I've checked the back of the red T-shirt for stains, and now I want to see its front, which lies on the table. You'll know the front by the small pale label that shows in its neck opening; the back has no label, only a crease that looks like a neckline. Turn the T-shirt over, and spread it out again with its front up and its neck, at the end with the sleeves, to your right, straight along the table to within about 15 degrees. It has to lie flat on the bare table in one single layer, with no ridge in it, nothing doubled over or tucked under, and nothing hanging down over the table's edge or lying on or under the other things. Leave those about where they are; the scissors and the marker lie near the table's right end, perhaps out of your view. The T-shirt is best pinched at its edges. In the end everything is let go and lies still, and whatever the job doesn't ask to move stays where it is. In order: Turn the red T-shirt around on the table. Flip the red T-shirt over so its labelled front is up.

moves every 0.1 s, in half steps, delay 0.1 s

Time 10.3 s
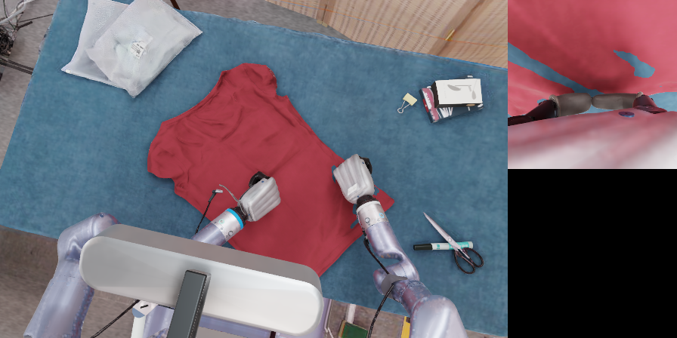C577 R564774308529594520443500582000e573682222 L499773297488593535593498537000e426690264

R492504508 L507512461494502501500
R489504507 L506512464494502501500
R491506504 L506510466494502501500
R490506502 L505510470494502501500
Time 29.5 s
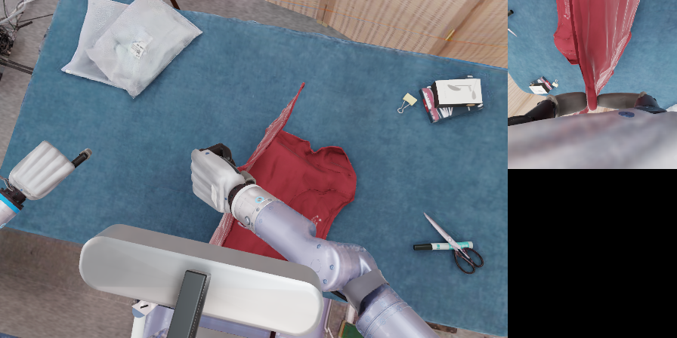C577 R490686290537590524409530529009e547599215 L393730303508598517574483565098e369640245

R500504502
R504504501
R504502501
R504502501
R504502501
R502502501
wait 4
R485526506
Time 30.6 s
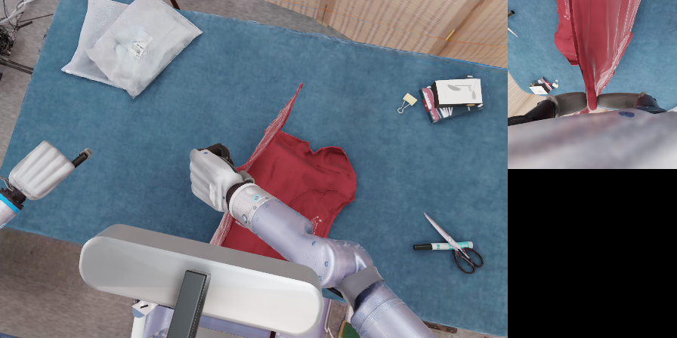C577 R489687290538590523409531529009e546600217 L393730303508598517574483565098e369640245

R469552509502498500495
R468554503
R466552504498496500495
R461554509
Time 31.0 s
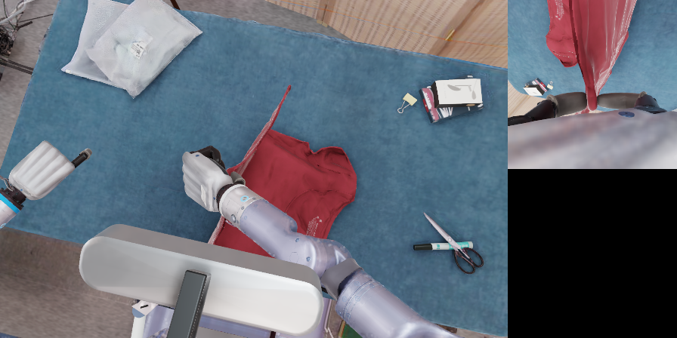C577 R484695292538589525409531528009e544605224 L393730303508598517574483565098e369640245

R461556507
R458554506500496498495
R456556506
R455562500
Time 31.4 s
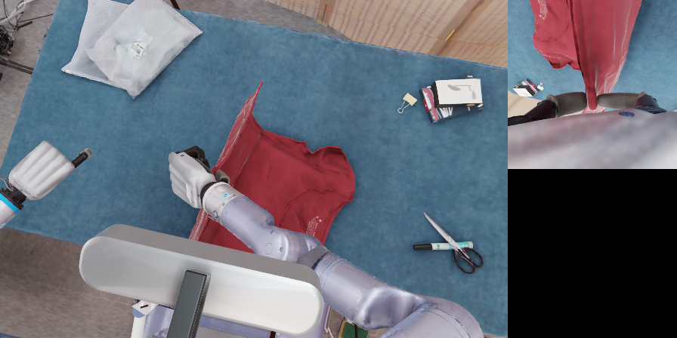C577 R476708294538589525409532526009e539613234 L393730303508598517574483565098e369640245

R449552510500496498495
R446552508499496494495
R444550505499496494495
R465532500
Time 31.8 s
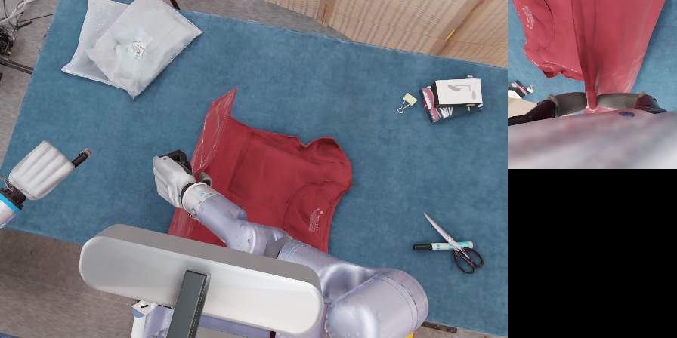C577 R465718296540588526409535524009e528621240 L393730303508598517574483565098e369640245

R466532502497498495495
R453538509498498490495
R439546504497496488495
R462530496497498495495
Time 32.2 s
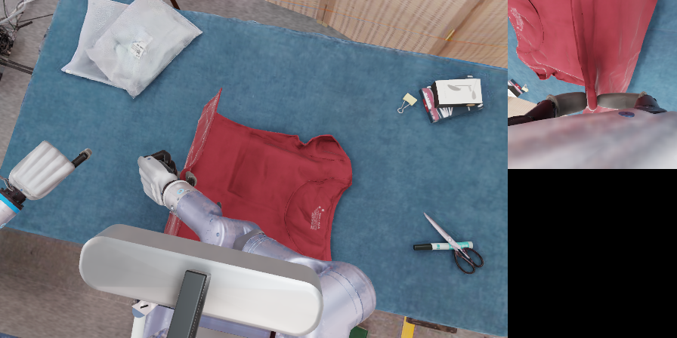C577 R457725298544586525411540522009e515626241 L393730303508598517574483565098e369640245

R463530500499498494495
R453538509499498494495
R439546504498496492495
R441548503496496493495
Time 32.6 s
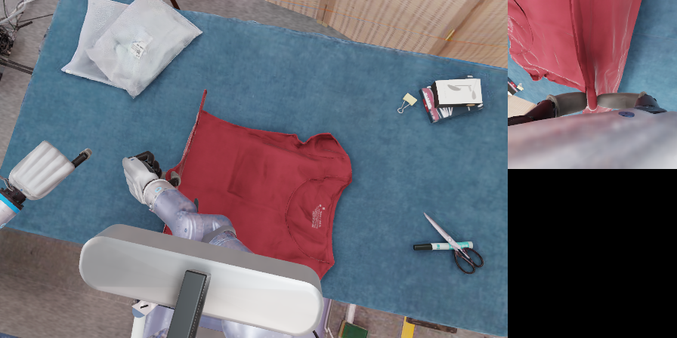C577 R449731300547585524412542522009e502631238 L393730303508598517574483565098e369640245

R440546506498496492495
R446546506499496494495
R468558503
R492576500500496500495e492574502
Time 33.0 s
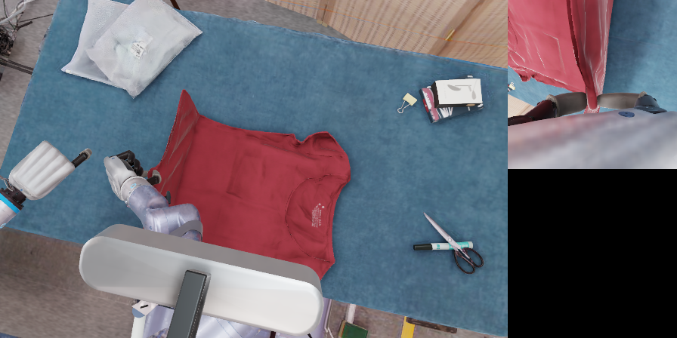C577 R437740303549583526413545520009e489646233 L393730303508598517574483565098e369640245

R507574496
R533584492493504506495
R555600487493500506496
R539576491493506512496
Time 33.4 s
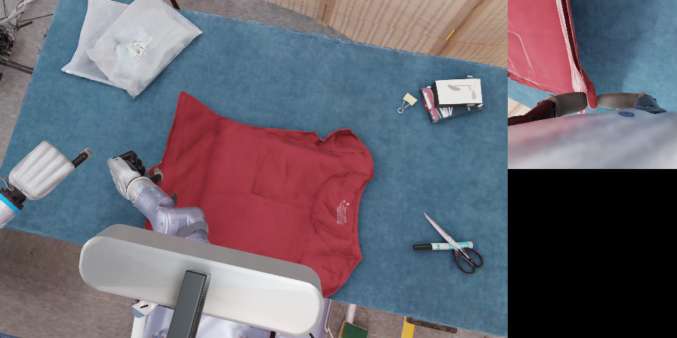C577 R439751304546584529411542518008e491656236 L393730303508598517574483565098e369640245

R527544512497508515496
R531544509499504513496
R532544505498504511496
R519528502498504509496
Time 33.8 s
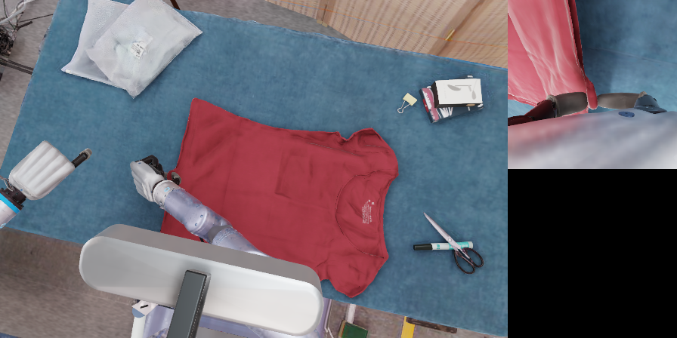C577 R445761306540587528409536520008e505666242 L393730303508598517574483565098e369640245

R516520500499502506496
R517518502
R519518502499502504496
R513514501
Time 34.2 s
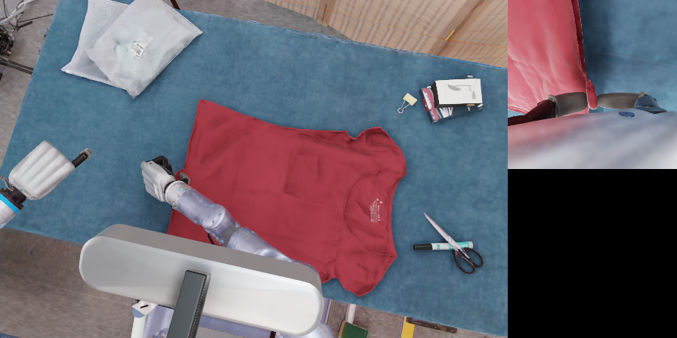C577 R450766307537588528408532520008e512673243 L393730303508598517574483565098e369640245

R511512502499500504496
R508512500
R511510502499502504496
R511510502
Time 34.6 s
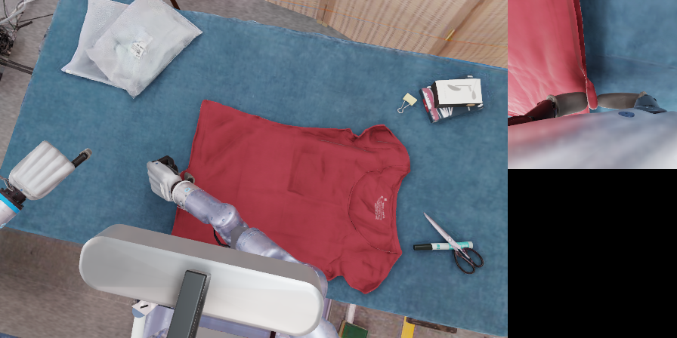C577 R452768307535589528407530520008e515676243 L393730303508598517574483565098e369640245

R508508500
R502504500
hold
hold
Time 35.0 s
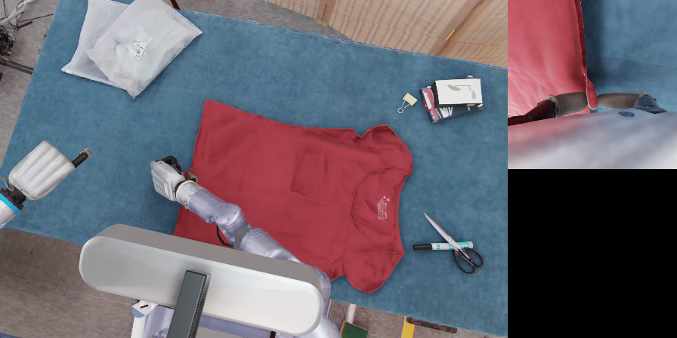C577 R453769308535590528407530521008e516677243 L393730303508598517574483565098e369640245

hold
hold
hold
R501484498500500502525
R503466497500500500525
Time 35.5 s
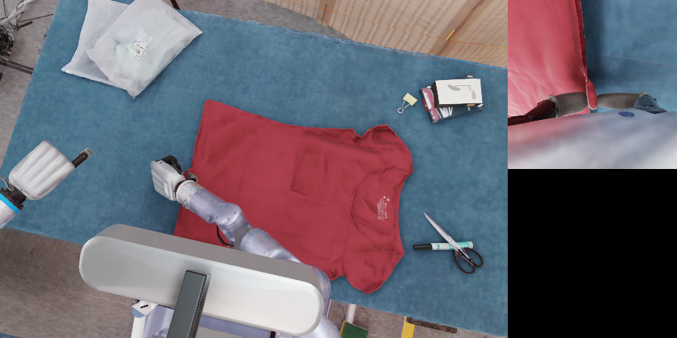C577 R453769307535590528407530521009e517677243 L393730303508598517574483565098e369640245

R513448505500502500528
R521440512502502500517
R528430504502502501517
R533420502502502501511
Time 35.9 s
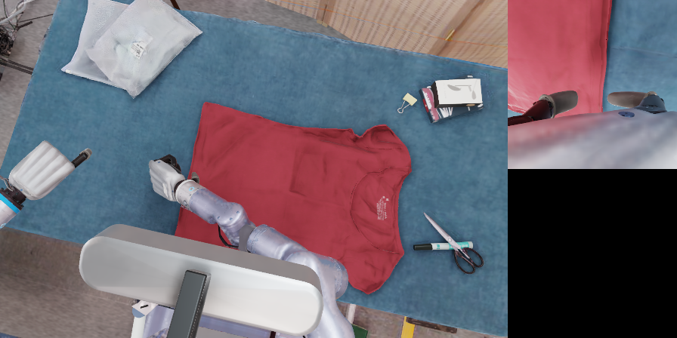C577 R455758305534590527406529520037e526668247 L393730303508598517574483565098e369640245

R538412497503506505512
R541410492504510507509
R548412487505512511510
R552410486505514513508
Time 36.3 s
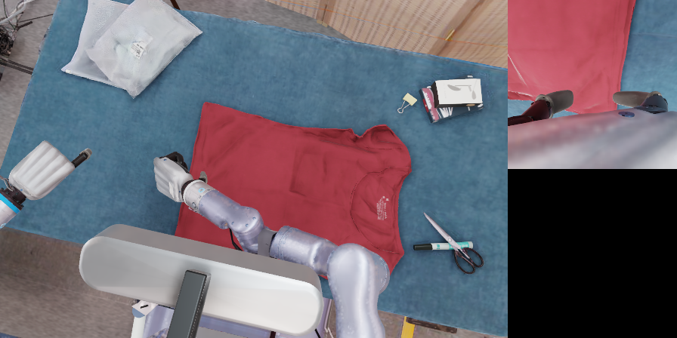C577 R461743303531591527406525523046e538659248 L393730303508598517574483565098e369640245

R560412486506516515509
R566414485508516515507e600502462
R579422488507514513509e600502452
R588428488505514513507
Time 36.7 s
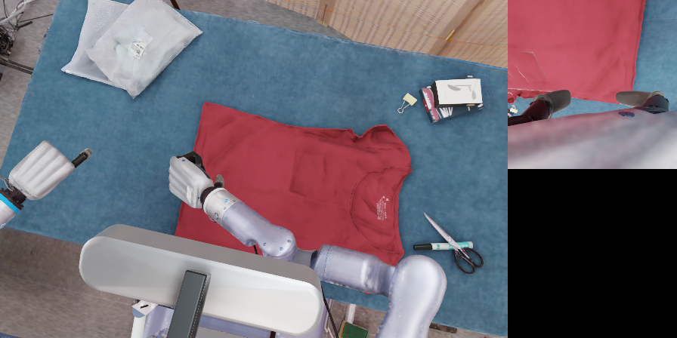C577 R474724297523593528407513533054e560656240 L393730303508598517574483565098e369640245

R595432492505514511508
R596438490505514511507
R588450492506510507508
R579464494505508505507
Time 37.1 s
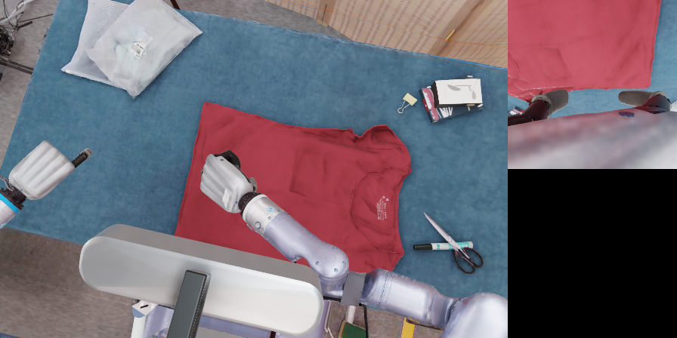C577 R489713295519594529409506540059e574653230 L393730303508598517574483565098e369640245

R565470497503506505505
R543480498503506503500
R534484498502504501505
R534486496500502502505
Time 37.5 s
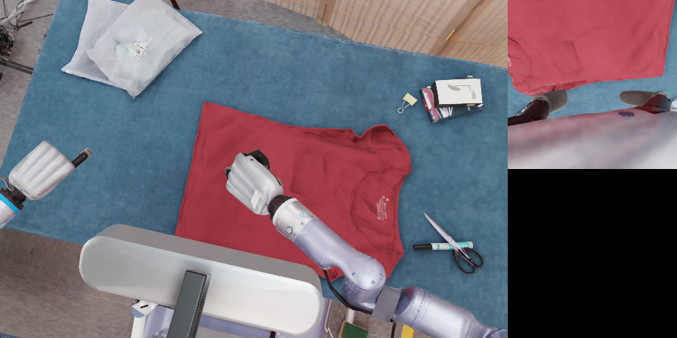C577 R501708294517594530410502544062e583649220 L393730303508598517574483565098e369640245

R537488502500504502505
R529490501e515498474
R525492500502502501500
R520494497
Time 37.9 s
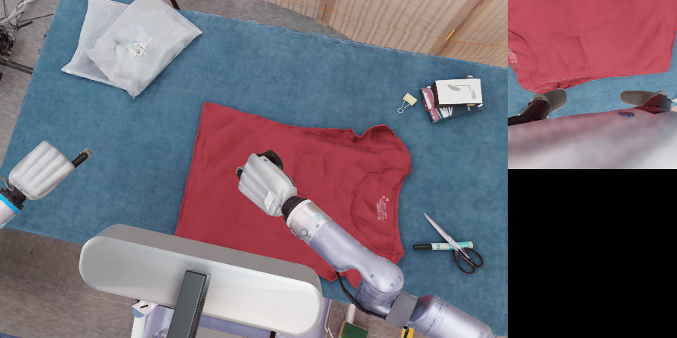C577 R506706294517594530411501545063e585647215 L393730303508598517574483565098e369640245

R518494500
R516492500502502500500
R516494500
R516494500
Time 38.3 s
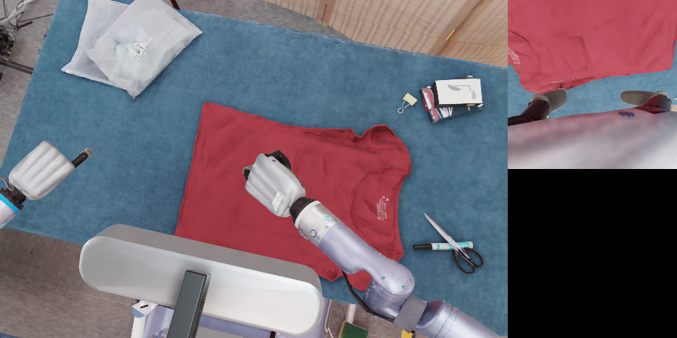C577 R510706293516594530411500546063e587647212 L393730303508598517574483565098e369640245

R511494502
R507498503
R504500501
hold
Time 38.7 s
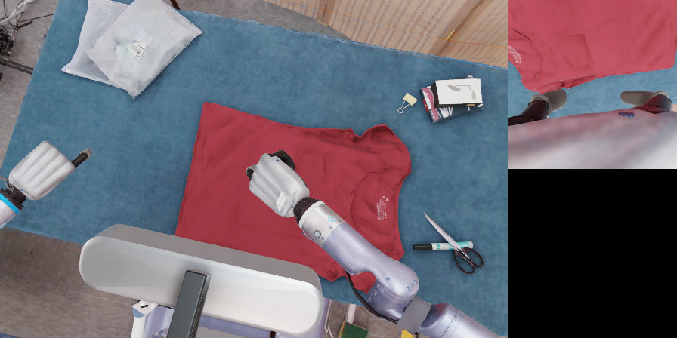C577 R510705293516594530411500546063e587646211 L393730303508598517574483565098e369640245

hold
hold
hold
hold
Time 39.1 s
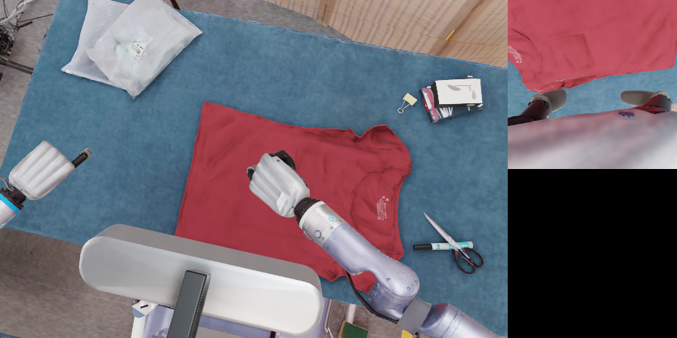C577 R511705293516594530411500546063e587646211 L393730303508598517574483565099e369640245

hold
hold
hold
hold
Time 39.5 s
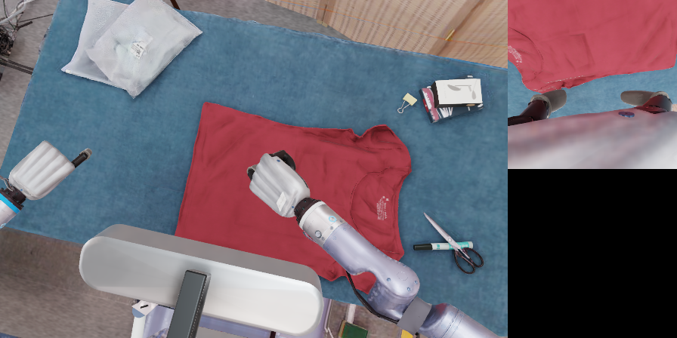C577 R511705293516594531411500546063e587646211 L393730303508598517574483565099e369640245

hold
hold
hold
hold
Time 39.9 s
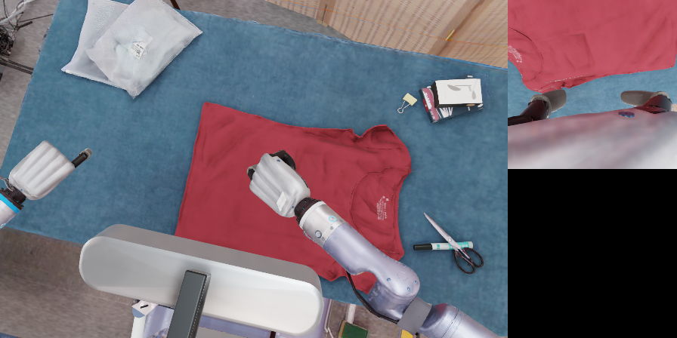C577 R511705293516594531411500546063e587646211 L393730303508598517574483565099e369640245

done
